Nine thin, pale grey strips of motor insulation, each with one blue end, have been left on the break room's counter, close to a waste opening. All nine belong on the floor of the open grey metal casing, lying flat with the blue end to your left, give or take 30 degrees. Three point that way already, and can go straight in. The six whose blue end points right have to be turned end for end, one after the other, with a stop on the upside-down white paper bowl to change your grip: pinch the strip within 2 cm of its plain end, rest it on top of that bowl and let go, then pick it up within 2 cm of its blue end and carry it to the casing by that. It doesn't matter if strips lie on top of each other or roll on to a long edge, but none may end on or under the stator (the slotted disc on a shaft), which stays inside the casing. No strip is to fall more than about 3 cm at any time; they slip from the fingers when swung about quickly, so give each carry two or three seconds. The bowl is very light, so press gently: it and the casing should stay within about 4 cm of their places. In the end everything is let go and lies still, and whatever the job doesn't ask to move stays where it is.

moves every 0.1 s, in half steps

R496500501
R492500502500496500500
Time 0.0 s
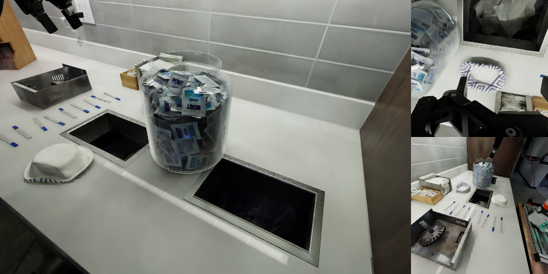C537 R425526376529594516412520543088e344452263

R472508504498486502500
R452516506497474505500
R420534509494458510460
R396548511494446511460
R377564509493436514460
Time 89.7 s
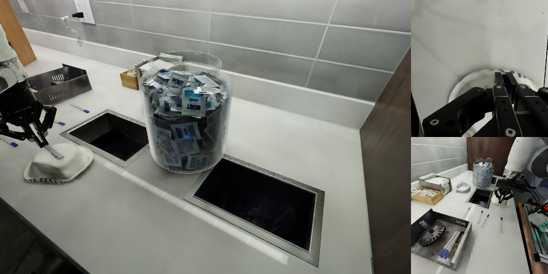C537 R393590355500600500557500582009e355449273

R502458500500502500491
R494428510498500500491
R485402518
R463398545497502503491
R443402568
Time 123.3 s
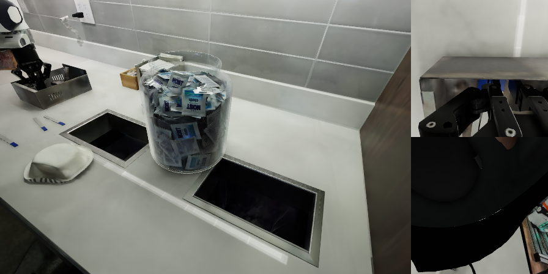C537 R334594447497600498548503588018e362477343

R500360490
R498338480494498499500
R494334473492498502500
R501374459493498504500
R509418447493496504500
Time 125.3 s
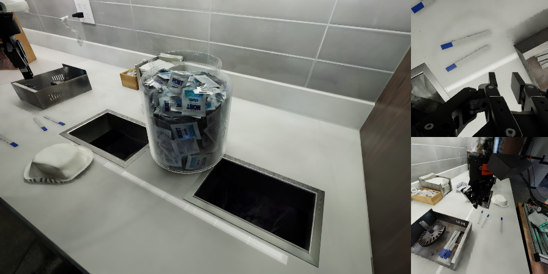C537 R363564406501600499442502582024e356450297

R505502458501394504500
R499502467501378504500
R494504473501358504500
R495504477499350504500
R495510477499350504500
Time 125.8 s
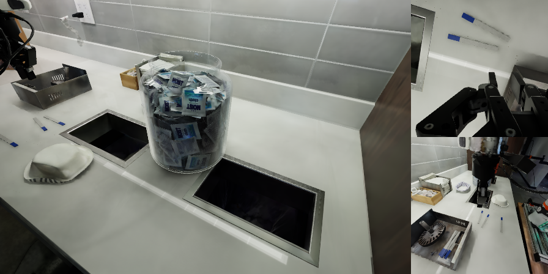C537 R364564404502600499401502514024e356450295

R495510479501390504500
R495518479501388504500
R494546481499376504500
R494572481499360504500
R496598482499372504500
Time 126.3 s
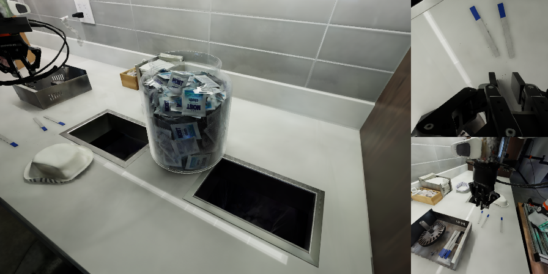C537 R363569403501600500420501439024e356450296

R499614486499390504500
R499600488498424502500
R502578489498450502500
R502546491500472500500
R502524491500484500500
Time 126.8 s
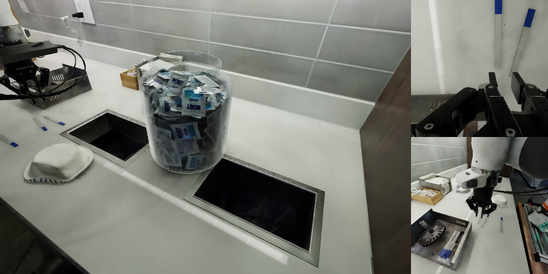C537 R363583403500600499450499414024e359452304

R504510489500490500500
R504506489500492500500
R504504489500494500500
R504504489
R504504489
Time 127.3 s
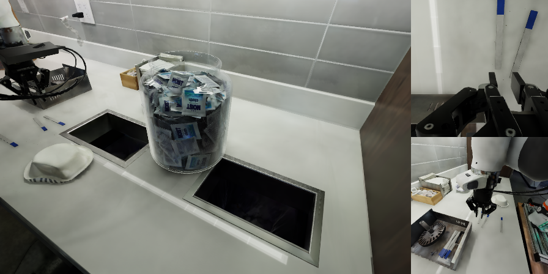C537 R363584403500600499452499412024e359452305

R502504491
R501502494
R499498496
R500496498
R500496498
R500496498
R500496498
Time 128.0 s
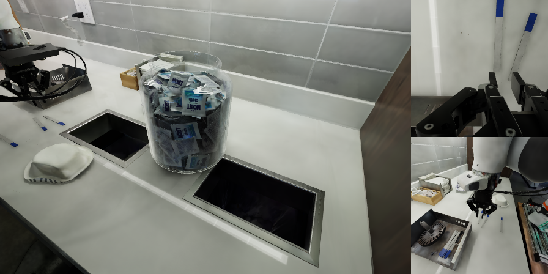C537 R363585402500600499453499412024e359452305

R500496498
hold
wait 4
R498506500
R498510500
R498530500
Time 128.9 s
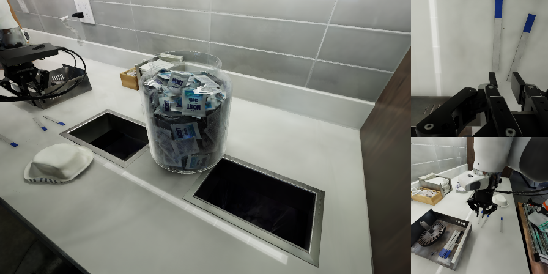C537 R364585401500600499453499412024e359452305

R498548502
R498564502
R499576506
R500566508
R502554510
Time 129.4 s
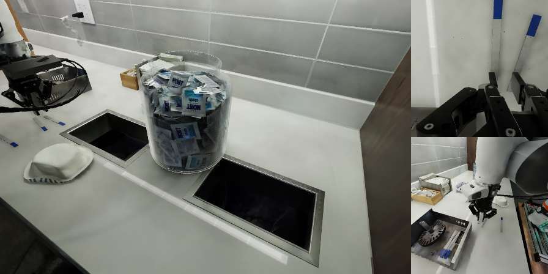C537 R363593400499600500453499411024e360453309

R501538512
R501528512
R501522512
R501520512
R501518512
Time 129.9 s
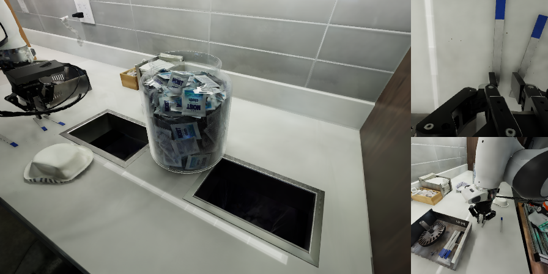C537 R363596400499600500454499411024e361454311

R501518512
R501516512
R501516512
R501514512
R501514512
R500512510
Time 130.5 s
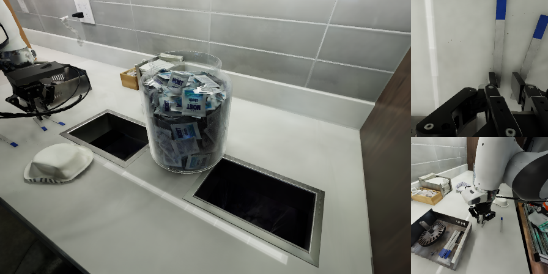C537 R363597400500600500453499412024e362455312

R500508510
R500504510
R502502508
hold
hold
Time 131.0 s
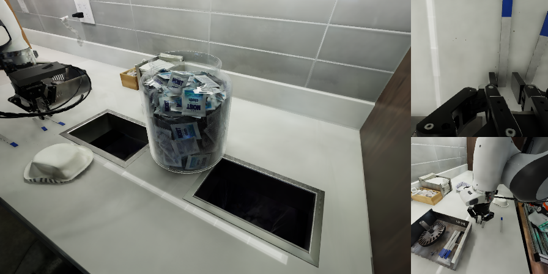C537 R363598402500600500453500412024e362455314

hold
R499502496
R499502496
R499502496
R499502496
R499502496
R499502496
R499502496
R499502496500498500476
R499502496500498500476
R499502494500500500479
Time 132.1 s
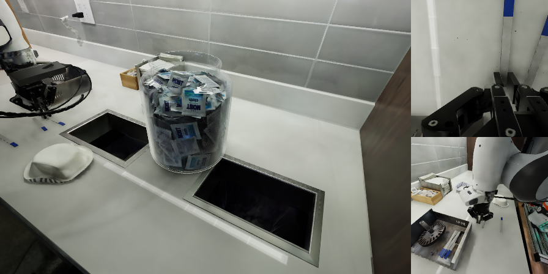C537 R364598402500600500453500412011e362455314

R499502494500500500488
R499500494500500500491
R499498494500500500491
R499482494500500500491
R499464494
R499434494500506500491
R499402494500512500491
R498380498500536500491
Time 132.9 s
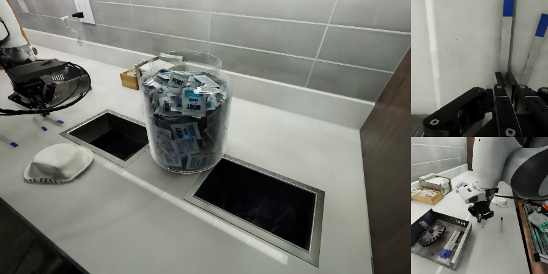C537 R364594401500600499450499413009e361454311

R496368501502556500491
R494388499502584500491
R491412496504604501491
R490442494502618502491
R490460494502624502491
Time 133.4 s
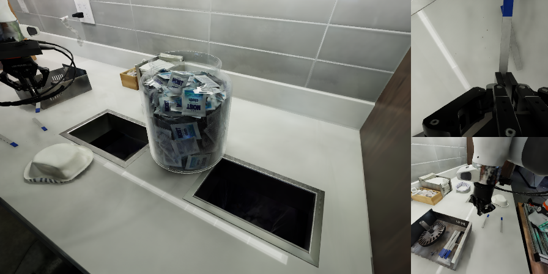C537 R364581402501600499411501454009e359451302

R491470496502628502491
R493474495502628502491
R499474488502630502491
R506474480502630502491
R524474450502630502491
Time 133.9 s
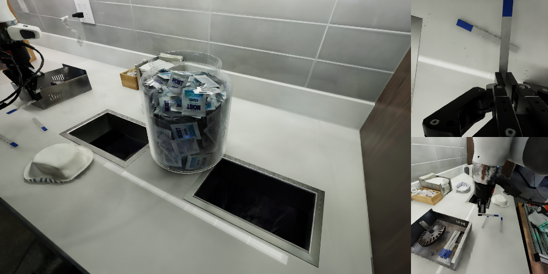C537 R364581402501600499406501533009e358451301

R538474420502630502491
R558472381502630502491
R570468354504632499491
R581468335504632499491
R587468325505632497491
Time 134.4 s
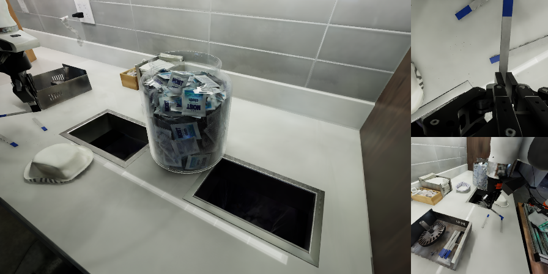C537 R376581382499600497460502592009e355449288

R592470330505632497491
R595472336505630497491
R603474353505622497491
R610476367505614497491
R608490386506590499491
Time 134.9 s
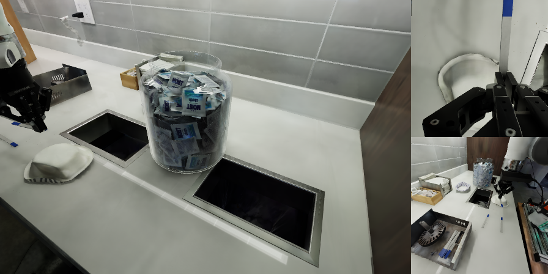C537 R397579356500600498535502594009e345450272

R605504399504568499491
R583524422504544499491
R569538442503526497491
R546540465502512498491
R529536481
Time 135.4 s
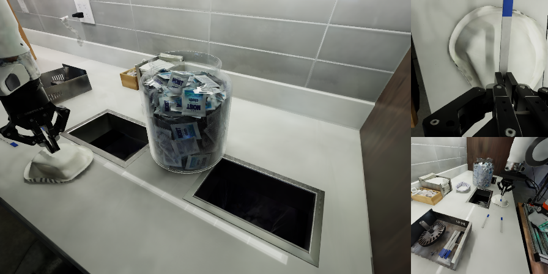C537 R410584343498600499557502582009e344450273

R517526494
R514516499
R514506499
R514500499
R514496499503500495491
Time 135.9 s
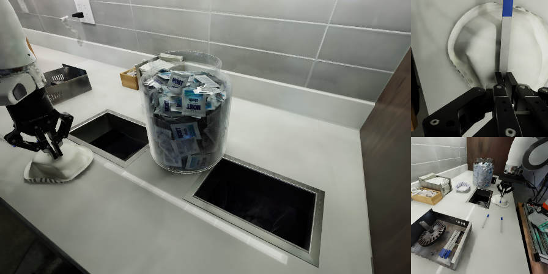C537 R410588343498600498557503582009e348449276

R514496499503500495491
R514496499
R512496497
R507498496
R502498498
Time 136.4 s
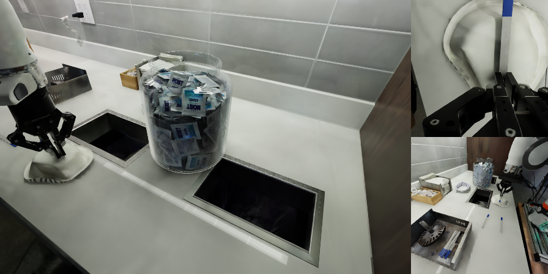C537 R412587343499600500558501582009e348449276

hold
hold
hold
hold
hold
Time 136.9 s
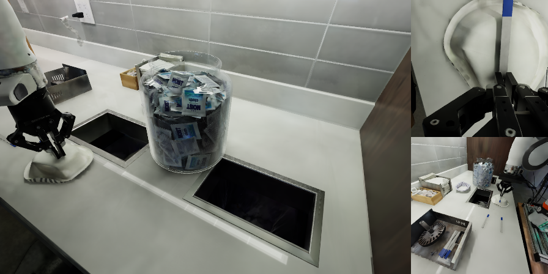C537 R412588343500600499557501582009e347449276

hold
hold
hold
hold
hold
hold
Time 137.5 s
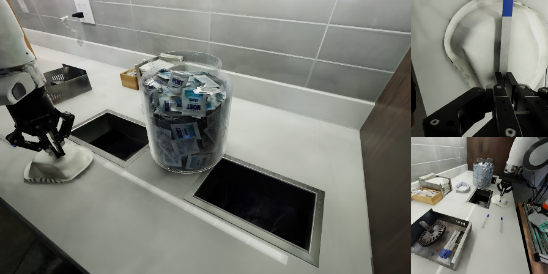C537 R412587342500600500557500582009e347449276

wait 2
R500504500
R500508500
R500508500
R500508502
R501506504500500500532
R503506503500500500532
R503506503500500500531
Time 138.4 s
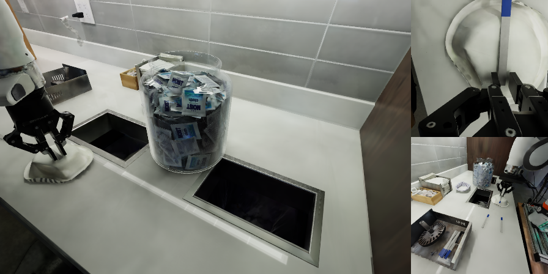C537 R412587342500600499557501582023e347449276

R503506503502500500522
R499498504500500500513
R493488508500500502505
R476474520
R458462532
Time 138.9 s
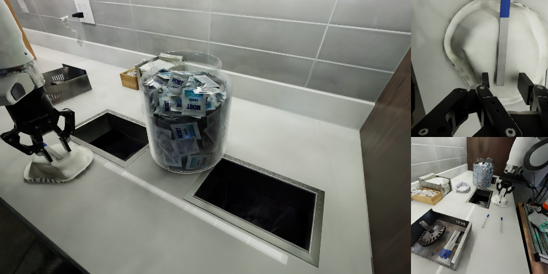C537 R411587343501600500556500583040e346450275

R429458550
R409460561
R407470561
R413478554498506502500
R436484536499506504500
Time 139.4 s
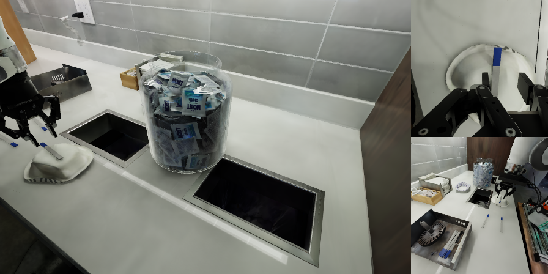C537 R399584353502600501555498583040e342450272

R454486524497506505500
R472486514497506505500
R479486509497506505500
R483486508497506507500
R483486506497506507500
R483486506497506507500
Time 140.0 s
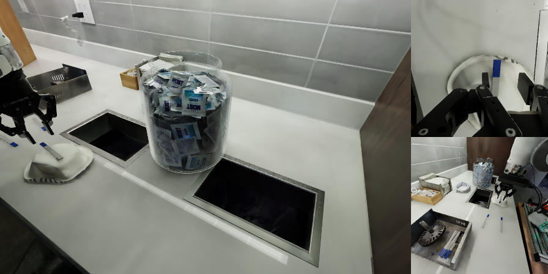C537 R396583354502600501556498583040e341451272

R483486506497506507500
R487488507499504504500
R491492504
R496496501
hold
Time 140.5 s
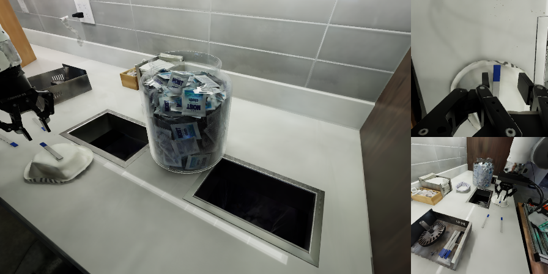C537 R394582356500600500557500582040e341451271

hold
hold
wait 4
R499506496
R497510497
R497524495
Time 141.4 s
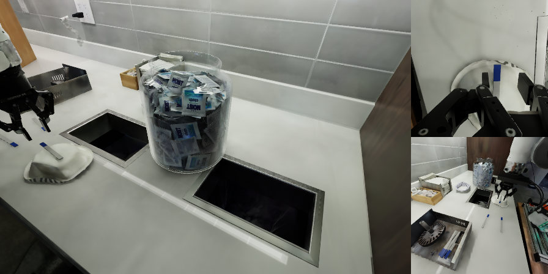C537 R394582355500600500557500582040e342451271

R496540493
R499546496
R500548500
R501542506
R502534508
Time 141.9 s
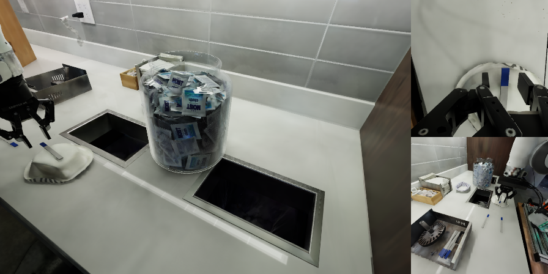C537 R393587354499600499558502582040e343450274

R502526508
R504520507
R504516507
R504514507
R504514507
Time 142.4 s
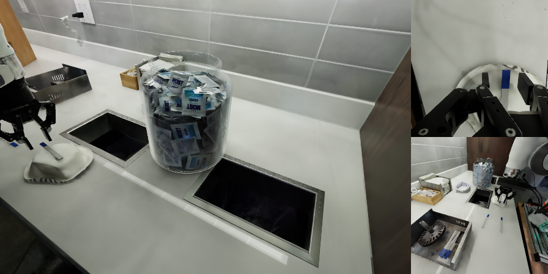C537 R393588354499600499558502582040e345450275

R504514507
R501512506502498498460
R501510504500498498460
R500506502500500500462
R502502500500500500472
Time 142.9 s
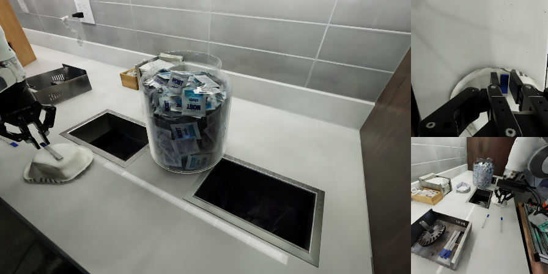C537 R393590355500600500557500582015e346449277

R504496499500500500481
R504494499500500500490
R504474499500500500491
R504456499500500500491
R496426511500500500491
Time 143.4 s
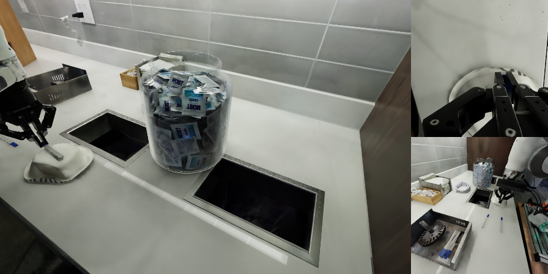C537 R393589355500600500557500582009e345450276

R486400519
R465396547498498502491
R444400570497498503491
R419428596495498503491
R406452613491496504491
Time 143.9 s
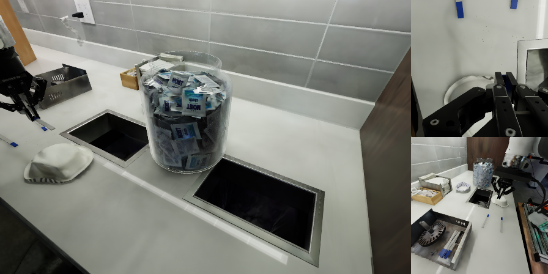C537 R387574367501600501555498583009e341451273

R398474625489496506491
R398490633488496509491
R401496638486498511491
R408500639486498511491
R412498640486496509491
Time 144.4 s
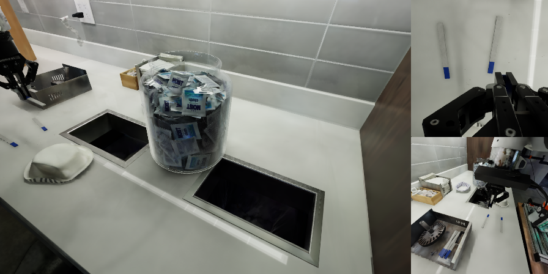C537 R367572391498600500553501585009e349450288

R414498642485496507491
R414498642485496505491
R415496644485496505491
R417496645484496503491
R419496647486496503491
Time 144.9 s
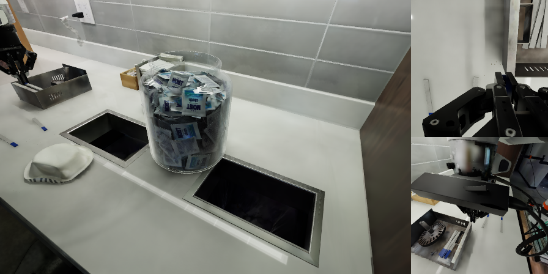C537 R348572416494600496549507587009e361455311

R421498646486498501491
R425498643486498501491
R438498626487498499491
R453500613487498499491
R477508583491500496491
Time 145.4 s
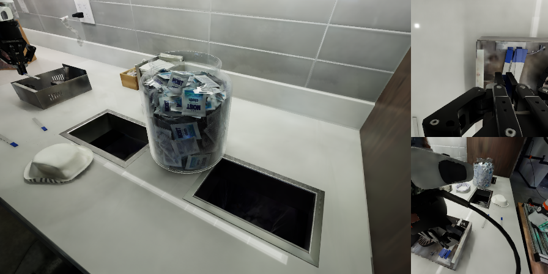C537 R332573438490599492547512588009e366467332

R494512559492500493491
R509530533492500492491
R518544517494500489491
R521554510495500489491
R520558508498500490491
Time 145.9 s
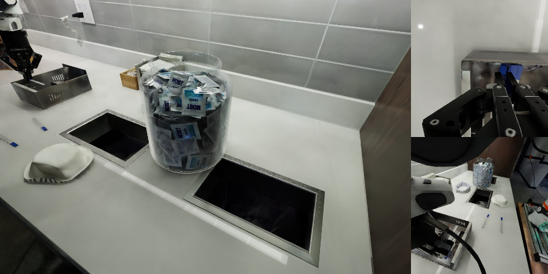C537 R330582442489599488547515587009e367475340

R519542512500500490491
R519528512500500492491
R519508512502500489491
R519496512502500489491
R517488513504500489491
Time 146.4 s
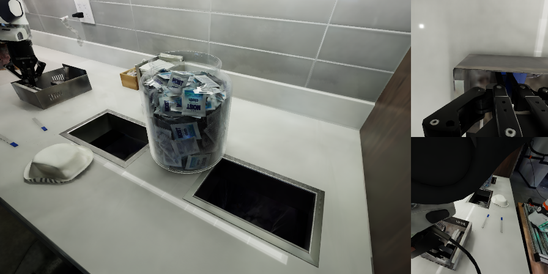C537 R330589442489599487547517587009e367478343

R517486513504500489491
R519486512502500489491
R521488512502498489491
R518488508502498491491
R513490503
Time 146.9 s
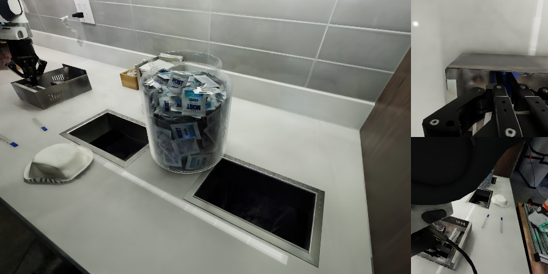C537 R331588444492599489547513587009e366478343

R507492496
R505492493
R504494491
R505494493
R503496493
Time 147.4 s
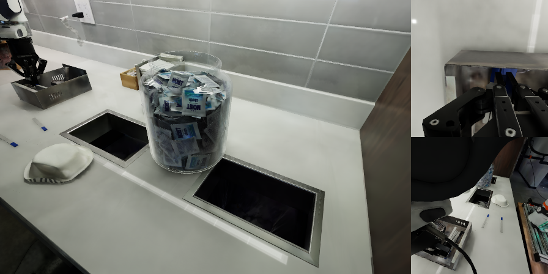C537 R332587444494599489547513587009e366477343

R501498496
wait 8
R500504498
R500506498
R500514500
R500522502
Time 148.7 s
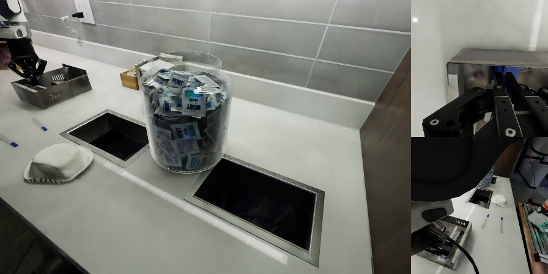C537 R332588443494599488547513587009e366477343

R499530504
R497536507
R494538511
R493538516
R494532518
